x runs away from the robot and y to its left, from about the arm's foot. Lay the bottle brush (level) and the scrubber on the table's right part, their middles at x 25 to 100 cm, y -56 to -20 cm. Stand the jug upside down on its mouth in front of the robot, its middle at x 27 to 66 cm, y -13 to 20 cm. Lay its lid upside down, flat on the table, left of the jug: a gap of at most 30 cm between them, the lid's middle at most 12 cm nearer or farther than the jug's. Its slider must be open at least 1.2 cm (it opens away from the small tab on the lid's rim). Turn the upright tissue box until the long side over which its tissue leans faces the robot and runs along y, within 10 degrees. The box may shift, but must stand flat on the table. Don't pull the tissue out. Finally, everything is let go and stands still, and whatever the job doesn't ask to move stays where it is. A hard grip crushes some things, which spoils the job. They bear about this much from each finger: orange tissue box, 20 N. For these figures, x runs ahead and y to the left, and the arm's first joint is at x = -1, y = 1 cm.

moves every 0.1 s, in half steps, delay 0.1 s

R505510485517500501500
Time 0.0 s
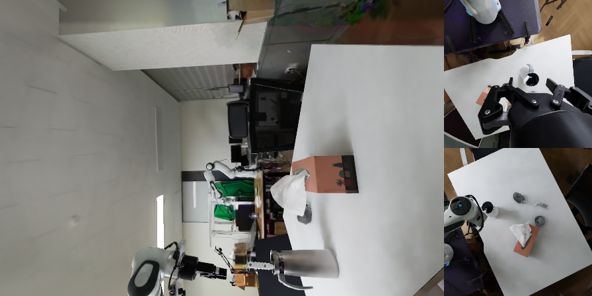C685 R688487310500599514590494542084e601391377

R509518470532498501500
R516526456546498501500
R529528445557496499500
R537530440559496499500
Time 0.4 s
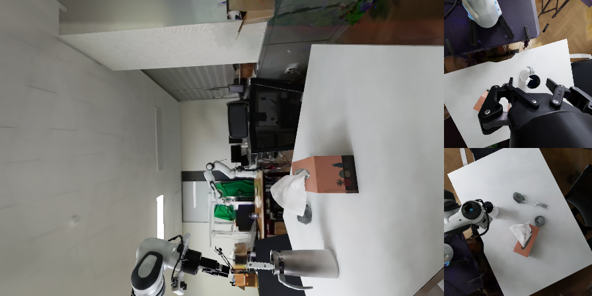C685 R687490308499597526591490541084e605390370

R540528438562496500500
R542526439562496500495
R542524439561496498495
R540522440558496498491
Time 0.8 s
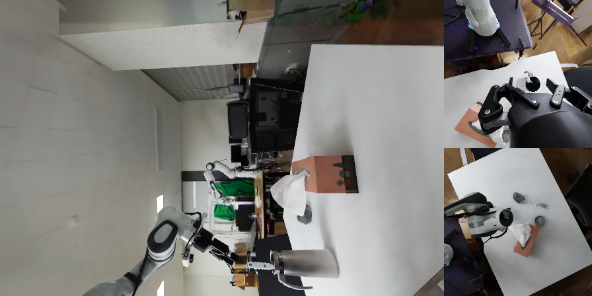C685 R689495300497585552591480538082e620392350

R539520439558496498495
R538516442555498497491
R536514445550498496495
R533510452542498494495
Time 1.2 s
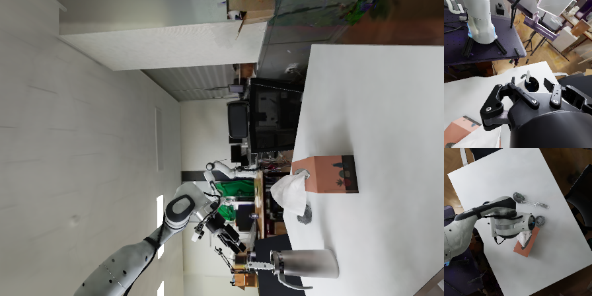C685 R692500293495568573591472532072e633401330

R526508471532498494483
R522504490523498495483
R518500502516498495484
R517496511513498494500
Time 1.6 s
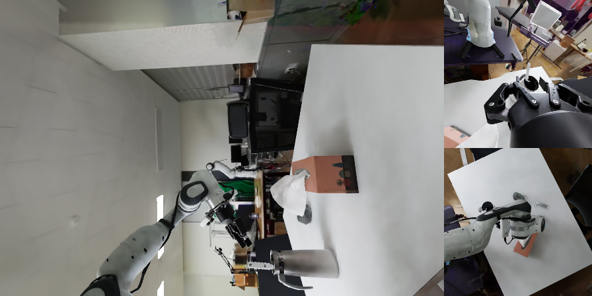C685 R694504289495556583591468528054e639410318

R515494512510500493500
R513496513510500493500
R513498513510500493500
R512496511510500493500
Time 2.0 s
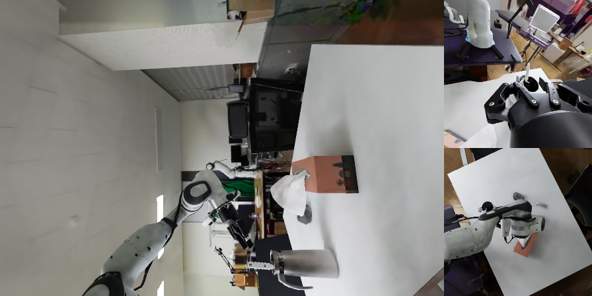C685 R695505290494554584590467527053e640412317

R511496510508500495500
R510492505508500495500
R510490505506502494500
R509488503506502494500
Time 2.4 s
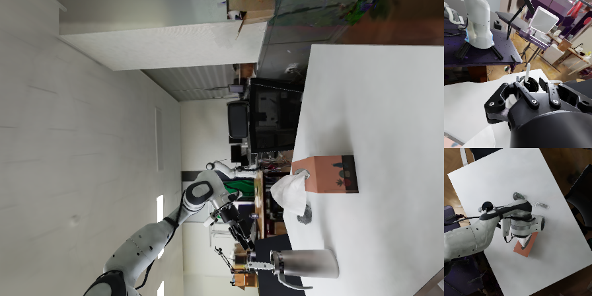C685 R695506291494552585590467527053e640413316

R511488502506502494500
R508490502504500495500
R504492499
R503496498
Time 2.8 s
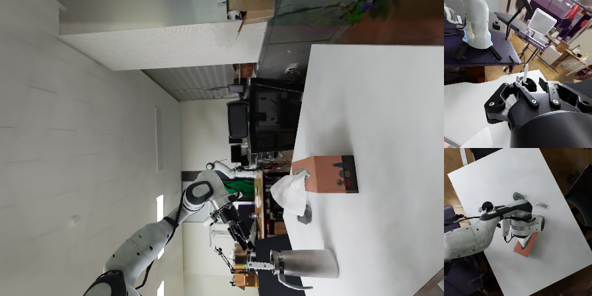C685 R696505292495551586590464526053e640413316

hold
hold
hold
hold
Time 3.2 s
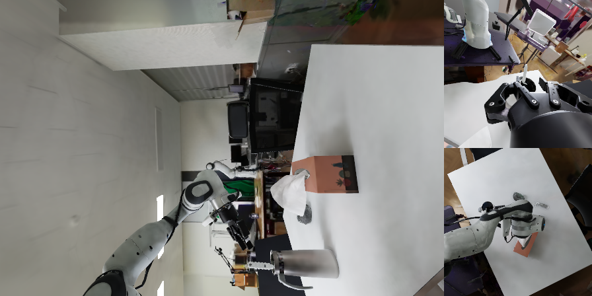C685 R696505291496551586589464526053e640413316

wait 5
R498514525
R496530553500502500500
R495530554
R492538565
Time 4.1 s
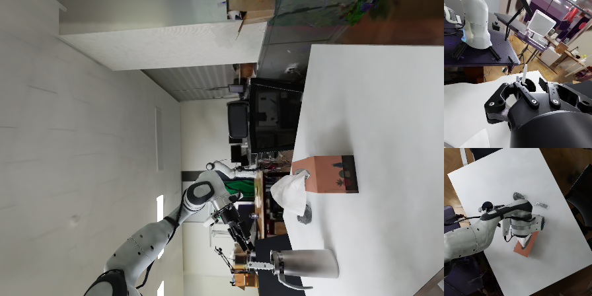C685 R697506293495549587589463525053e640413316

R490538569
R490532569494504499500
R490528569493502500500
R488520558493502500500
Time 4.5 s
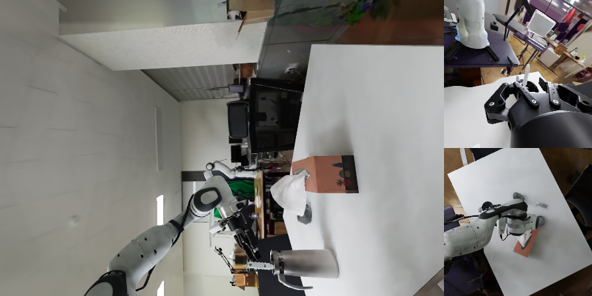C685 R697512301496547588590463524053e640412317

R489514548493502500500
R490508535493502500460
R490504525492502498460
R490504518492502498460
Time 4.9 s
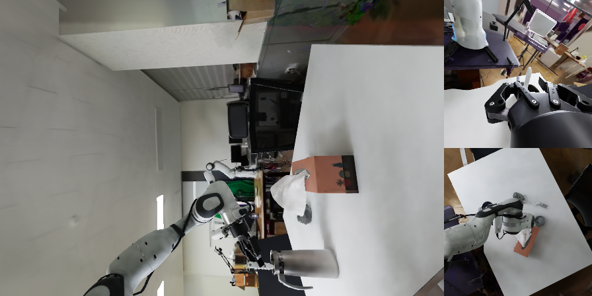C685 R696514305495547588590464525044e640410319

R492502517492502498464
R492502517494502499478
R492502517494502499490
R491502515494502499491
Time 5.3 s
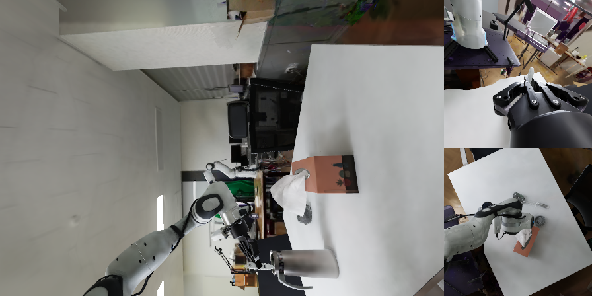C685 R696514306496548587590463525010e640410320

R492502513496502501491
R492502510498502501491
R494502506
R498502501
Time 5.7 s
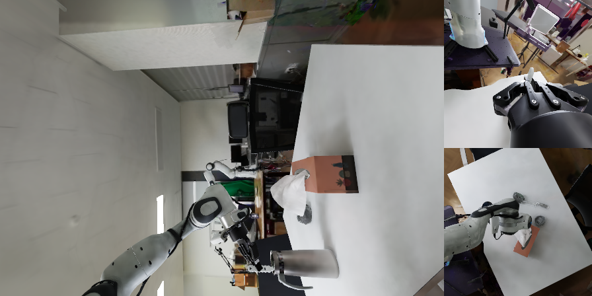C685 R695514308497551586590464525010e639407322

hold
R502502496
R511474491504498507491
R519446485509498513491
R526416481512498518491
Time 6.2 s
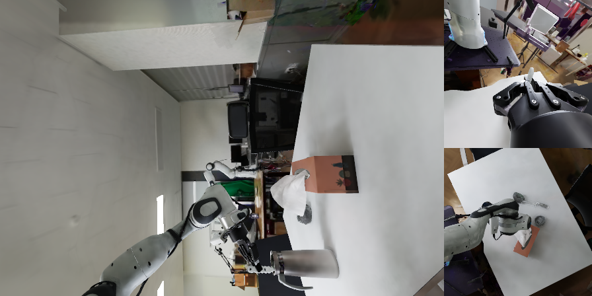C685 R695513308497550586590464524010e638407323

R531398475513500523491
R533386474510500522491
R530382476509500521491
R522374479505500516491
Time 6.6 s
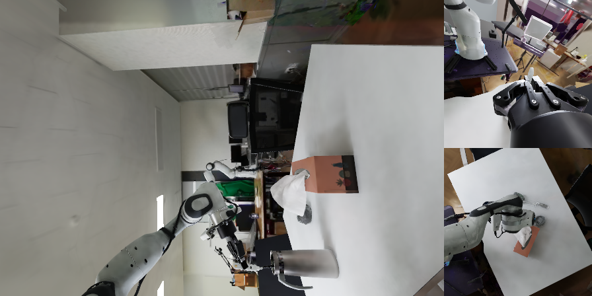C685 R698499307493545589592469523010e638407323

R515368483503500512491
R508358487502500511491
R505350490501502509491
R502348489501502509491
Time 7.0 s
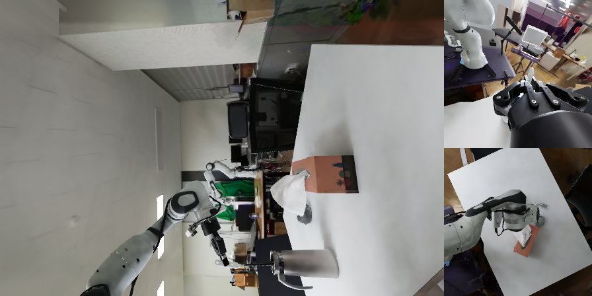C685 R700480306491543590593471523010e637405325

R498348487500502507491
R497350485500502507491
R497354485500502507491
R499396484501502509491
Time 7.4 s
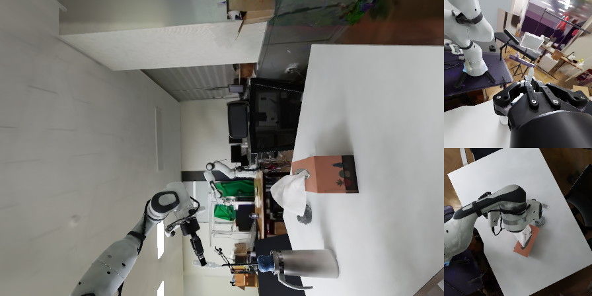C685 R701458306491543590593471523010e634402328

R498440482501502509491
R499476484501502509491
R498492487504502509491
R498494487504502509491
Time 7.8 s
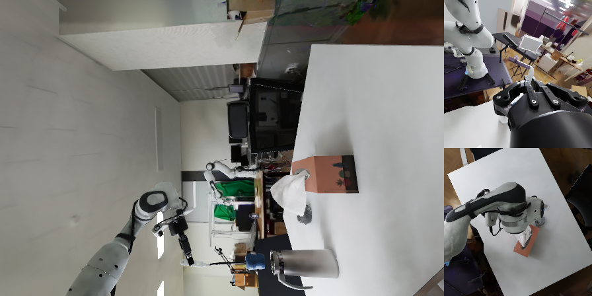C685 R701449306491545589593471524010e633402329

R498494487504502509491
R500494486503502508491
R502496489
R503496493
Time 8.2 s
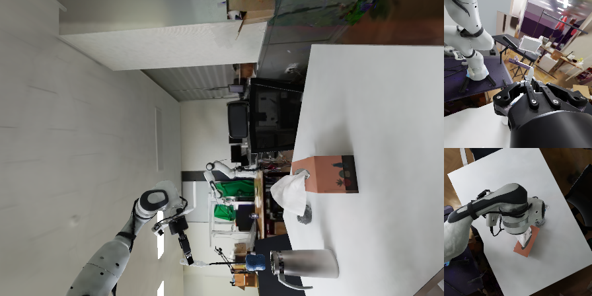C685 R700448305491543590594474522010e634402327

R503498498
hold
hold
hold
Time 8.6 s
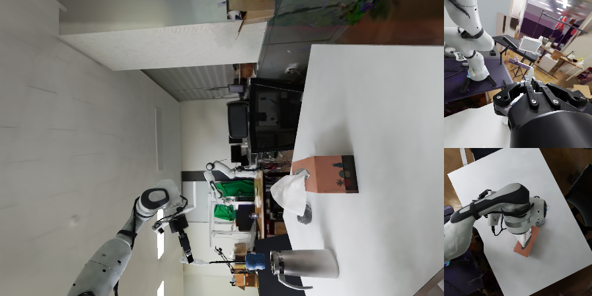C685 R701448304490543590594474522010e634403326

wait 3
R481502493488508508491
R465502483475516514491
R449512474464524519491
R436522468455528522491
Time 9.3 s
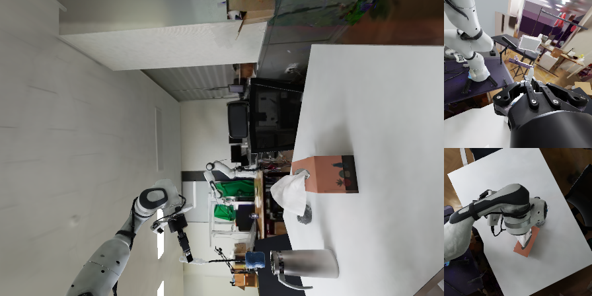C685 R700448302492545589596479519010e633402327

R428538473453528523491
R424554478453528526491
R424574483454528525491
R424588483454526525491
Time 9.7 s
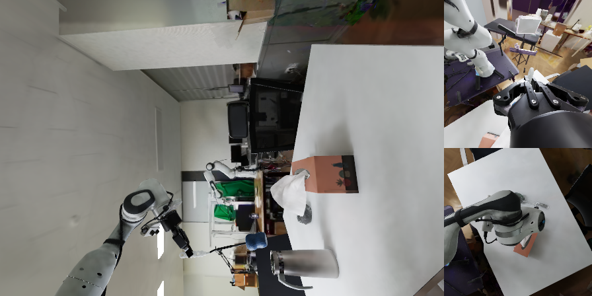C685 R693451296498562578599493508010e627397334

R438576493467518519491
R439580495469516518491
R439586490467516519491
R441588486467516519491
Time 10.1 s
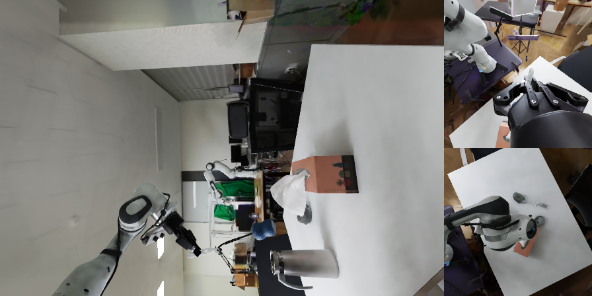C685 R687461293501573568600503496010e622394342

R437592488467514519491
R436594487466514517491
R435596488464514519491
R435598488464514519491
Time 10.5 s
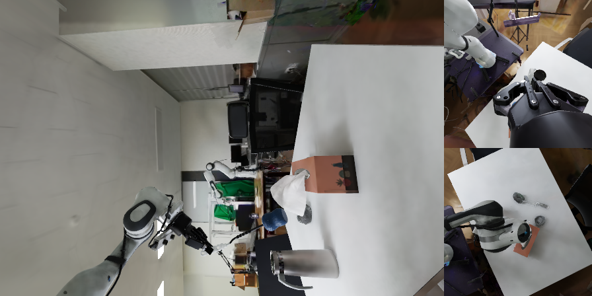C685 R682473290500581558598511485010e619392347

R433596489465514520491
R435594488465512520491
R435594488465512520491
R435594485464510519491
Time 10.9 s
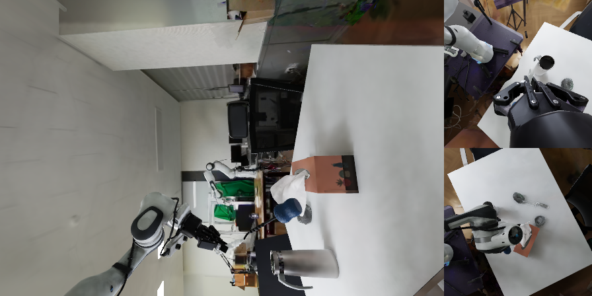C685 R676487286498588547595517473010e616391351

R435592485464510519491
R434590486464510521491
R434588486464510521491
R435588485465510520491
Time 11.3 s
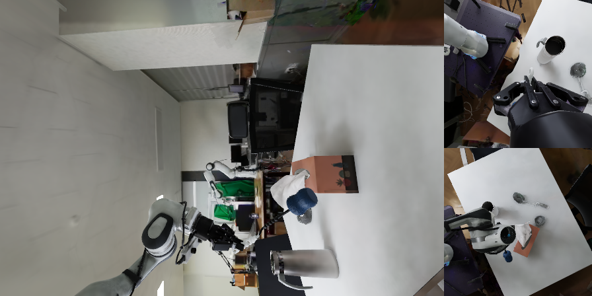C685 R670501283494593535590521461010e615390353

R437586484465510520491
R437586484465510520491
R439584483465508520491
R440586482465508520491
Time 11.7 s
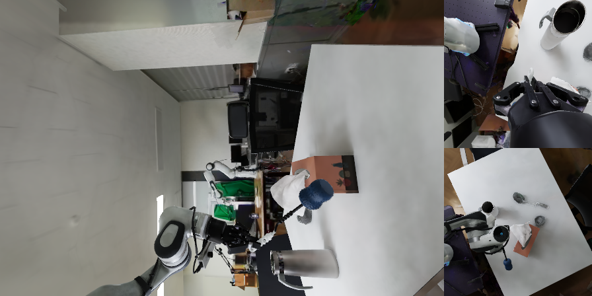C685 R664515280488597522583522449010e616390353

R445590481467508519491
R446592480470508520491
R448594479470506520491
R451594480470506520491
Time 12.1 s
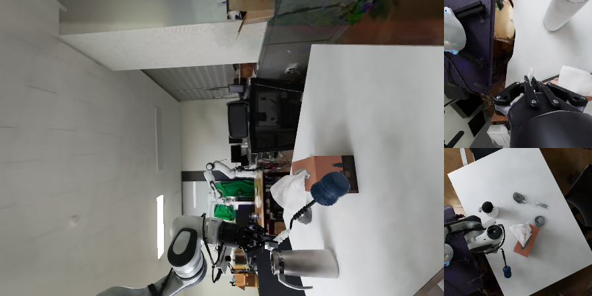C685 R657527277480598509575521437010e617391350

R454594480472506519491
R457594482473506518491
R459594481473506518491
R460592483474506515491
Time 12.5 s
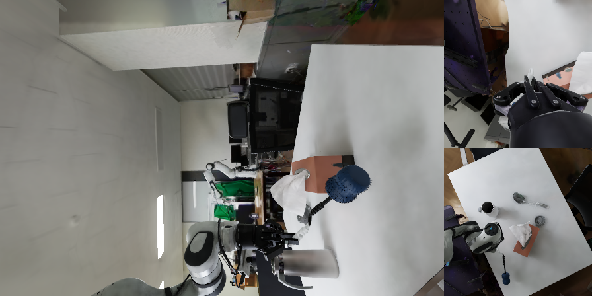C685 R650541273470595497566519427010e621394342

R462594482475506514491
R463594484475506514491
R466592481477504515491
R479594483480502513491
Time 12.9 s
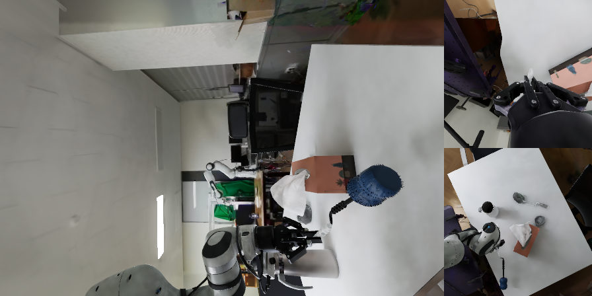C685 R643554271462592488557513419010e627399331

R489598483484498513491
R492596484488496510491
R497574488491492508491
R501566490496490505491
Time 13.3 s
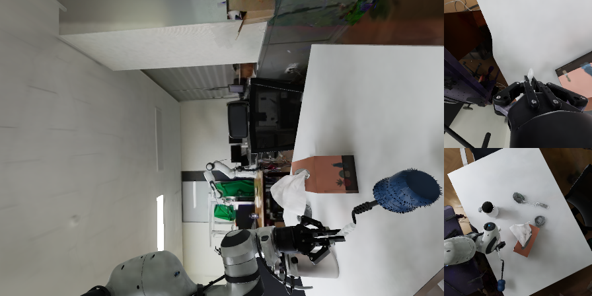C685 R639568269455588483550509414010e634407321

R505554492497488502491
R503546493498486501491
R502540496498486501491
R502534499499486503491
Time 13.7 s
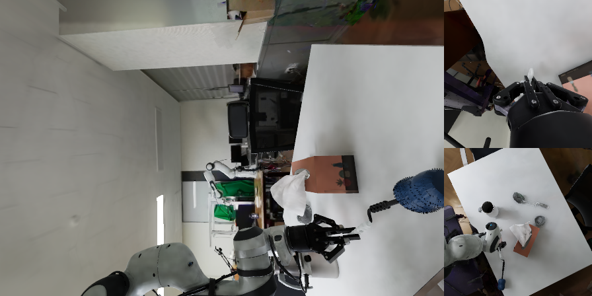C685 R639576268454587482548508413010e640413315

R503528501501484502491e538524499
R506524501501484502491e539520505
R504522502500484500491
R503522505501486502491
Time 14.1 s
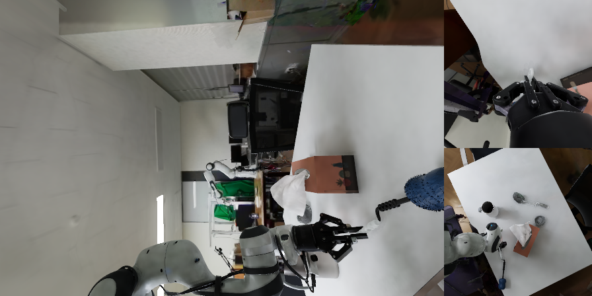C685 R639580267454587482549508413010e643417313

R503522505501488502491
R502516503501486502491
R502510503501486502530e525510510
R502504503500486500530e523504514
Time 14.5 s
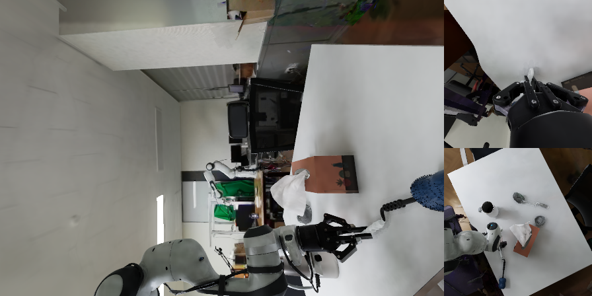C685 R639583267453586482549508413010e646419312

R502500506501486502530
R503498508503486501519
R504500509503488501508
R499500510503488501500
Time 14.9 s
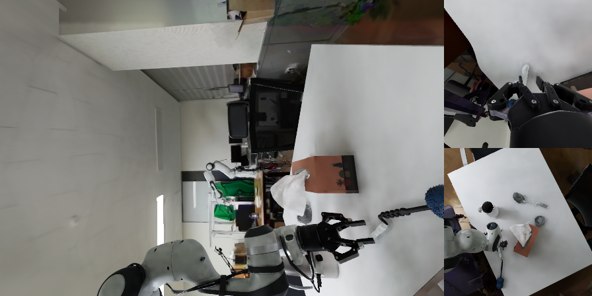C685 R639583267453586480550507414040e648420313

R497500509503490501500
R494498509503494501500
R494496509
R496496505
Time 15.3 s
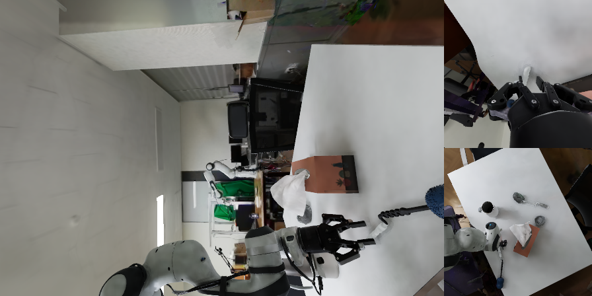C685 R639584267454586479553508416040e649420314

R498496501
R500494500
R500494500
R500494500
R502494499
R500494500
R500494500
R500496500
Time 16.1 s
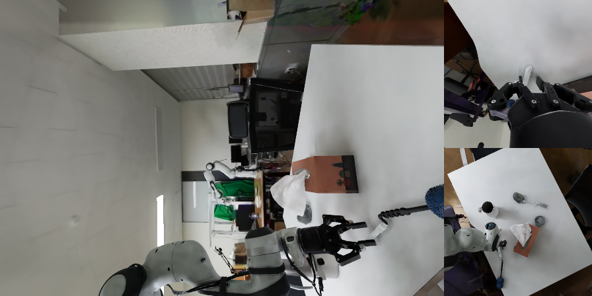C685 R639584268454586479554508416040e649420314

hold
hold
hold
hold
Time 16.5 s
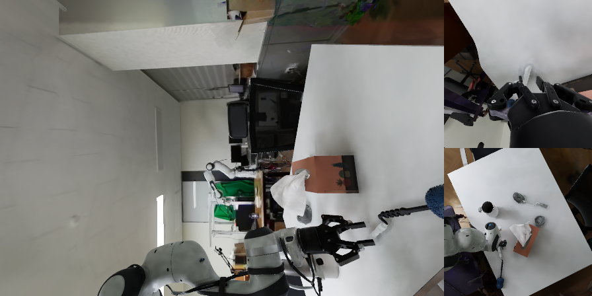C685 R639583268454586479554508416040e648419314

hold
R499454498
R501408497
R505366492
R509338492
R512328492
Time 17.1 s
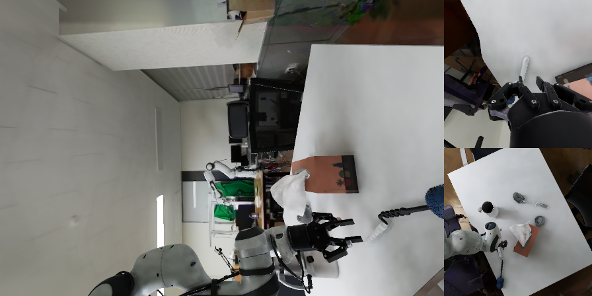C685 R640573265454586478555508417040e643413319

R513330494
R516344492503504498500
R522356486505502497500
R530378473506498494489
